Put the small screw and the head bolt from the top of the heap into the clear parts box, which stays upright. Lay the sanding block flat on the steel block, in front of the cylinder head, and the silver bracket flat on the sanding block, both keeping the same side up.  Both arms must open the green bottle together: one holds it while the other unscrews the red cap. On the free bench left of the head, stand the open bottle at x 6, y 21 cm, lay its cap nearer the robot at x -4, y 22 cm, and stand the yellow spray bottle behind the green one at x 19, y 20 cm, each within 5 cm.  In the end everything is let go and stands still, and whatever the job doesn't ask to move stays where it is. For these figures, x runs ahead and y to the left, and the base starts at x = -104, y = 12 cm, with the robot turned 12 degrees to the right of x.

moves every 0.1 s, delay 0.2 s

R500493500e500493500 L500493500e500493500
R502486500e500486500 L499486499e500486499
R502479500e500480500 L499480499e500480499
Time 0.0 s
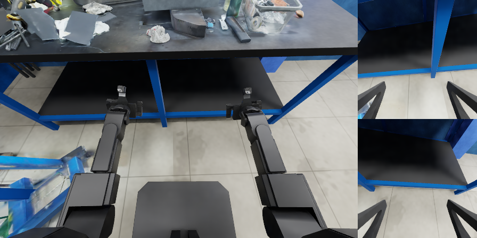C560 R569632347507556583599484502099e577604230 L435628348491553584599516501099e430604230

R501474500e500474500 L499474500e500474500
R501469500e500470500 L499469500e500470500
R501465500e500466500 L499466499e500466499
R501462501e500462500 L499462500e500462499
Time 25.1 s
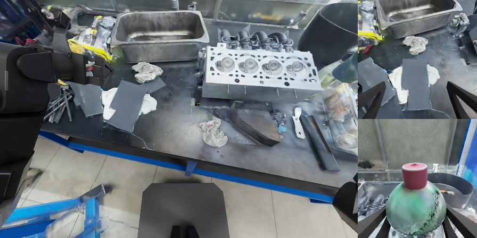C560 R636534334522500597597499478070e618587231 L446565330520565573596501473099e394575243

R428503498500488500490 L498501498
R426503498500488500490
R428500499500489500490
R426498500501488501490 Le489483501
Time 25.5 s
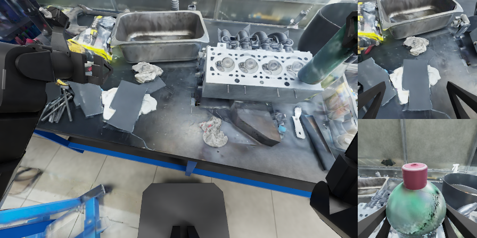C560 R608535334506501600600499494070e610593235 L445565330519564574596501474099e390571244

R427498502501488501490 Le487481501
R427501503500487501490 L496499500
R428501506500487501490
R428501509500488500490
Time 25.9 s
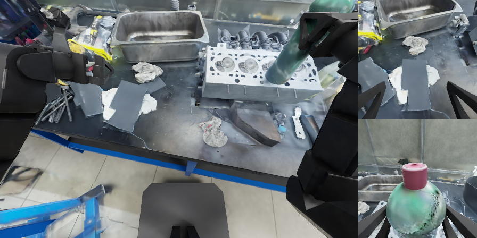C560 R580535334491501600600499509070e599597242 L446565330520565574596501473099e388567244

R427500511499487501490 L507496505497508505494e490477513
R427502512498487501490 L514494509493517510494e488466526
R430505515498488500490 L508488518493519515490
R428507515498487501490 L508492520490520515493
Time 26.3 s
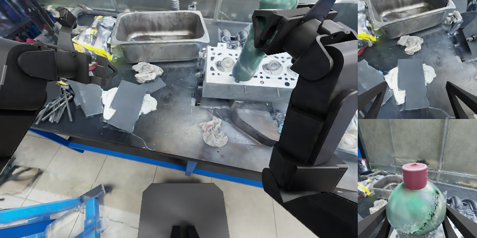C560 R553534337474499597597499526070e587599252 L450564330526568569593503463095e387564248

R429507515498488500490 L512494520489521514489e502461541
R427507514498488500490 L513493522490520513492e505459542
R431519515498489500490 L511494521490520516489
R435533516497490500490e482498506 L513494522489519514492
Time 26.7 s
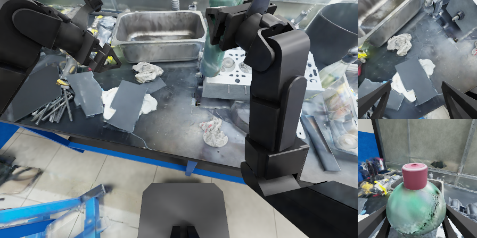C560 R526534342459499591591499541070e574598260 L457559335530581550572515432080e387549263

R454557516495497499490e492505490 L520494522489520512489
R467571514495503497490 L516493522489520514493e519432541
R479584511493505498490 L512494521489520516489e525427538
R481584510493505499490 L512495521490519516492
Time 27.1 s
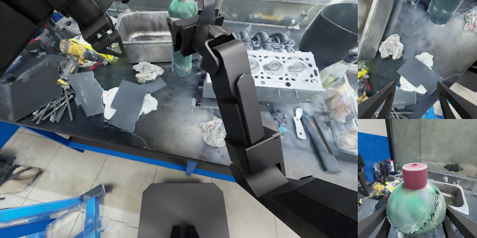C560 R507540347451494587587499549070e567598263 L464556340526592530544517412067e392536278

R483573506495503498490e500507481 L515499518489519515489
R485564502495501499490e504504488 L516500516490519516493e553439531
R489547500497499497490 L523498518494519513493e558452529
R495538499496499498490 L532498519497520509500
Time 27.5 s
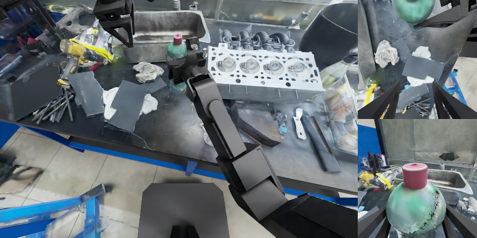C560 R503570351460497591591500541070e565603252 L473553344510599507501507400050e408508294

R494529497497499499490 L548507512497522504500
R494526497 L557515505498523502500e563497523
R493519497497499499490e505499500 L550516501498518500500e553497516
R494513497497499499490e506498503 L533513503500512502500
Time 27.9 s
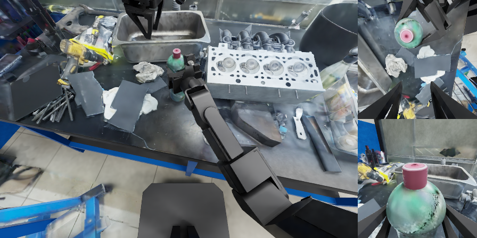C560 R503581352460498592592500540070e567604250 L490552348501600502464502407045e431496304

R494507497 L513506505500504501500
R494503499 L502503505e506499501
R494503499 L498504503
R493503499 L498503502
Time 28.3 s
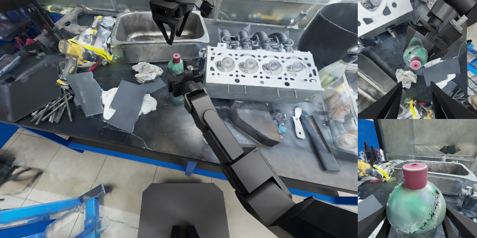C560 R503585351460500592592500540070e569604250 L502556348500600502449501414045e445496308

R495502499 L499503502
R497502499 L499503502
R498502499 L499502502
R498502499 L500501501
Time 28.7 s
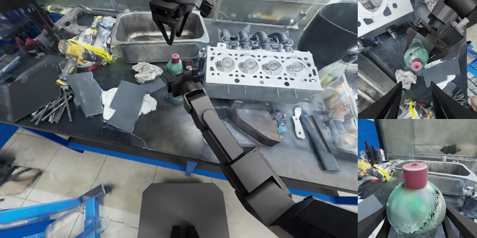C560 R502585351459500591591500541070e569603250 L502556348500600501449501414045e445496308

R498502500
R498501500
R499501500
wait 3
L502513498
L504527496
L507532492497501498500
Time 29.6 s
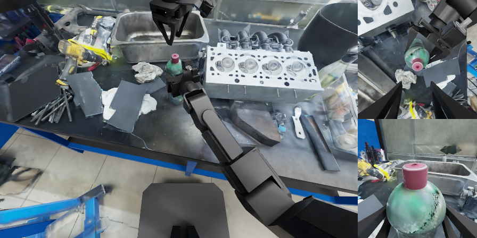C560 R501585351459500591591500541070e569603250 L502557349499600502450501413045e445497309

L505527491498502498500e501509502
L504518495e503499500
L499513497
L501507498
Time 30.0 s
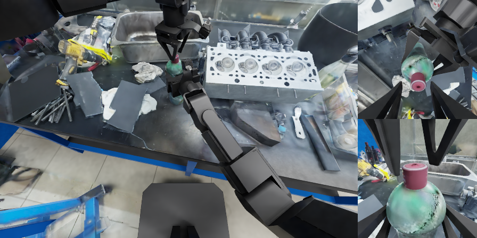C560 R494584356458500591591500542070e562603255 L496569353501600500452501413045e438503314

L503502496
L504501496
L504499497
L504499497499501499460
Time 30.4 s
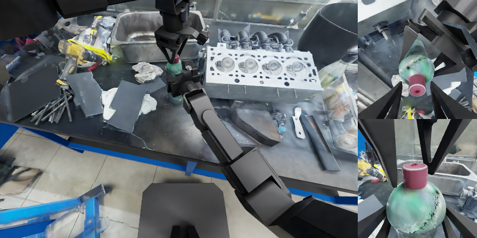C560 R494584356458500591591500542070e562603255 L495571353499600502451501413045e439503314

L503499497499501499460
L503500497499501499471
L502500498500500499477
L502500498500500500477
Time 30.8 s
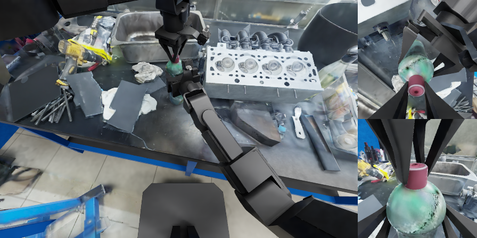C560 R494584356459500591591500541070e562603255 L495571353499600501451501413024e439503314

L502499497499501499477
L501500498
hold
hold
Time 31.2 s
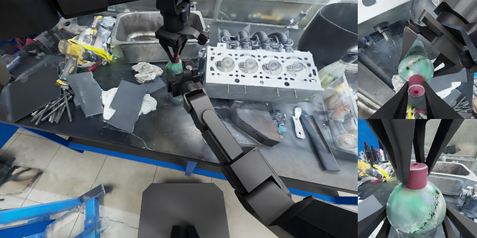C560 R494584356459500591591500541070e562603255 L495571353499600502451501413024e438503314

hold
L501500499500490500490
L501499499500481500490
R497499498 L499498497500472501490
R497499498 L498499497500464501490e493481495
R496499498 L497498496500463501490e493480495
R495499497 L498499496500463502490
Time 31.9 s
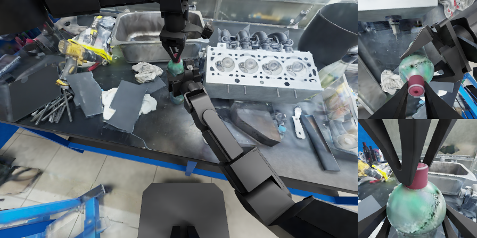C560 R495584357460500592592500540070e562603255 L496571353501600501487501401024e436501313

R495499497 L497498497500461501490
R495498497 L497497497500461501490
R496498497 L498497497500461501490
R496498497 L498497498500461500490e505490499
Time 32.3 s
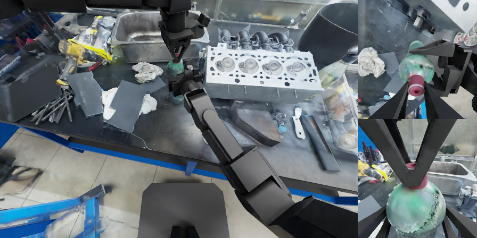C560 R495584357460500592592500540070e562603255 L496571353500600501541501409024e434497312

R497498498 L499498499500463500490e509492500
R497499498 L500498500500465503490
L502498501500472501490
L502500501501480501490
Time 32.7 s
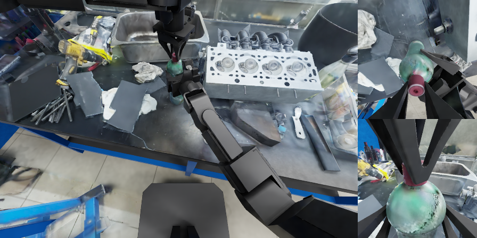C560 R494584356459500591591500541070e562603255 L495570352501600501590500456024e435496312

L500495501500489500490
L501488502
L500482502
L501478502
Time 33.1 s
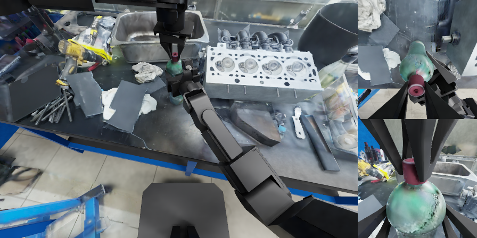C560 R494584356459500591591500541070e562603256 L495570352499600501598501480024e437496312

L501481503
L501488503
R503500501 L499495502
R504499502 L498496502
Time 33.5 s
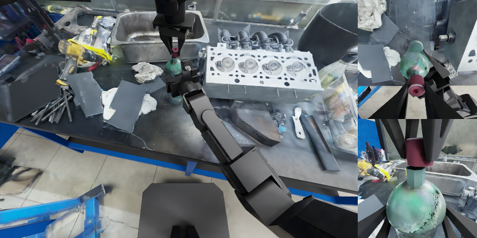C560 R493584356458500591591500542070e562603255 L496566352500600501598500480024e437494312

R504500502 L498496502
R504500502 L499496502
R504499502 L499496502
R502499501 L499498501
L499499501
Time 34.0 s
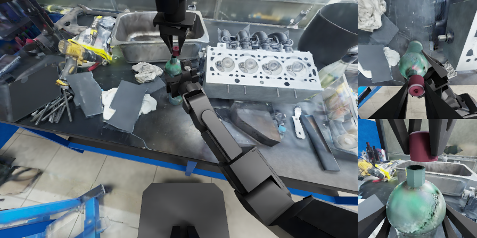C560 R493584355457500591591500543070e562603255 L496565352500600501598500480024e437493311

L499499501
L499499501
L499499502
hold
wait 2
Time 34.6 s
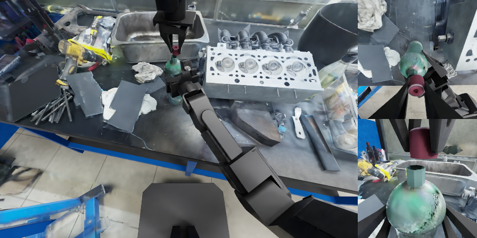C560 R493584355458500591591500542070e562603255 L496564352500600501598500480024e437493311

hold
R500500500500500500517 L500498500
R500500500500500500517 L499497500
R501500500500500500515 L500496500
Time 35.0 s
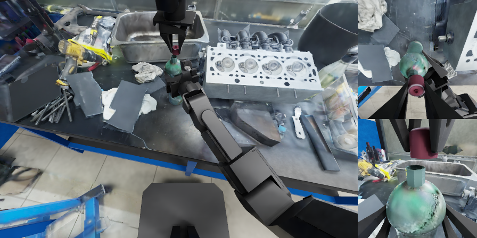C560 R493584355458500591591500542070e562603255 L496564352500600501598500480024e437493311

L500496500
R505498487 L500497499
R510498472e517504480 L500497499
R519495452e526506463 L500497499
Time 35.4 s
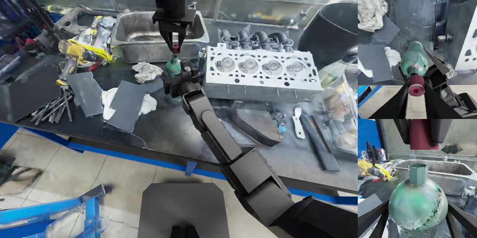C560 R493584355458501591591500542085e563603254 L496563352500600501598500480024e437492311

R524492442 L500497498
R527469450498504498500 L499497494500506500490
R527448463494508497500 L499497491500512500490
R530425480497510500500 L494499481500523501490
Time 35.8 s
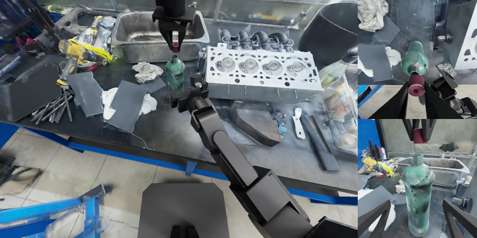C560 R502586337460507592592500540085e570605242 L496562352500600501598500479024e437491311

R534426487496511500500 L489501475501531501490
R546444500498518503500 L485502469500534501490
R557460509500526506500 L487502467499536501490
R560485513496528506494 L488502467500537500490
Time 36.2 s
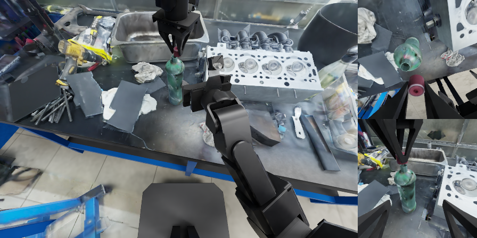C560 R515567329477522595597499524085e568606241 L497562345501600501583500444024e432489309

R561493517496526505494 L488503469500536500490e482490490
R566496520495527504493 L489506472500536501490e487492492
R566499521495528504500 L490507477501536502490
R564500521494527504495e500491529 L493527478499524500490
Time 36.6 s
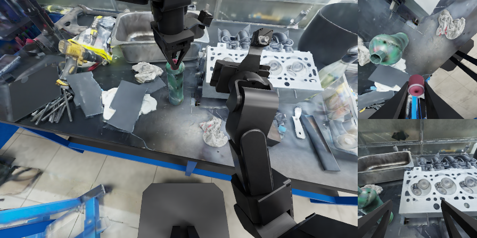C560 R536562332508527596599506490079e561606244 L495563333502600500546499411024e425486306

R564502522493527504500e503489533 L492544482499513500490
R567499523494527502495 L493563483496508501490
R568502521493527503500 L496570489497504500490
R567503520493527504494 L499570494497502500490
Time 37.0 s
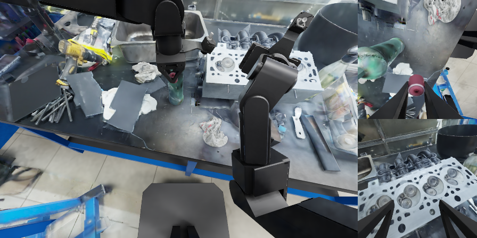C560 R566562340546539580584510447072e559603256 L493573327501600504508504400024e425491307

R566502521493528504500 L501568498498502501490e506560510
R564502520492529504495e490475545 L501565500499502501490e505562507
R562503520491528504500e489470547 L504565497497501498490
R555507520493521506500 L502547501
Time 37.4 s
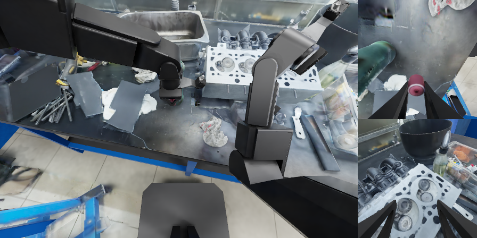C560 R593563347571547551555507417065e559596270 L492600326499600502502502400024e428509312

R555507522494515505500 L500534502e505531499
R565505517495513502500 L499524502e499527497
R569503517495512501500e527469529 L501522497
R554501514496510502500e518470525 L499518498
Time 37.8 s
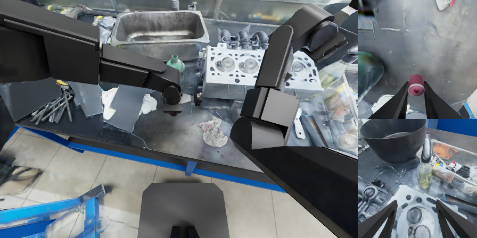C560 R615564354579555526529503404063e561585285 L493618326500600502500502400024e430524313

R537504513497507505500 L501516500
R520503508498503501500 L501512498
R510503502 L501507497e498511498
R503500500 L500503498500501500533e497508498
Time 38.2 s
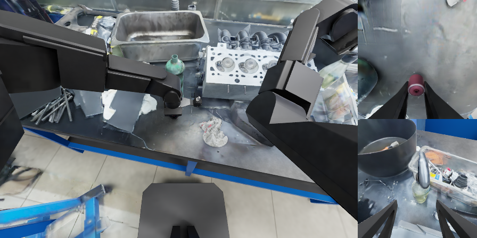C560 R634564359581557514517500401063e569576294 L493623327500600502501502400024e431529312

R503499500 L500503497499500499533
R503499500 L498502499500500500527
R503499499 L498502500500499500508
R503499499 L499502499
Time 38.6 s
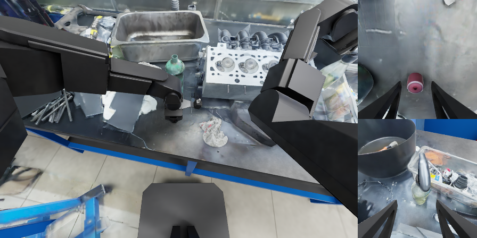C560 R635565360581557513517499401063e570575294 L493624326500600501500501400051e431531312

R503499499 L499502498
hold
hold
hold
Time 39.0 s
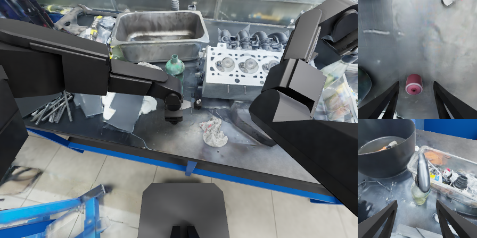C560 R636565359581557513516499401063e570575294 L493625326500600501500501400055e431532312

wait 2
R510506498 L499484500
R519513495 L499469500
R526516493 L495449499500497498500
R525519494 L489435503502494496500
R521519498 L471439501503485493500e444472479
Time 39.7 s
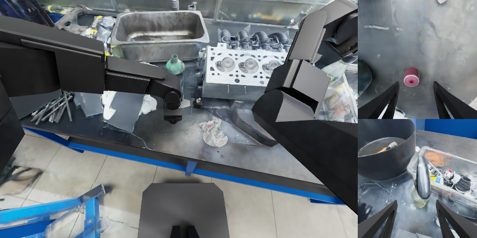C560 R640567359581557514516501401063e573575293 L492619325498600499502499400055e427529311

R519518500 L456449497503477492500e432481468
R517516501 L447457491501474491500
R517514502 L449459490502476491500
R509508502 L451461495504476492500
